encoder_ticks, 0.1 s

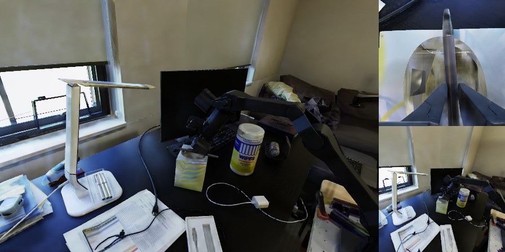R joints -1 141 134 -59 -11 -22, 573 26 148, 40 19 -90, 41 -91 -1, 7. Camera 242 549 558, 51 -73 -45, -79 -61 8
2040,3656,3574,1379,1923,1794,7

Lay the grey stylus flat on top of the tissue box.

2040,3656,3574,1379,1923,1794,1
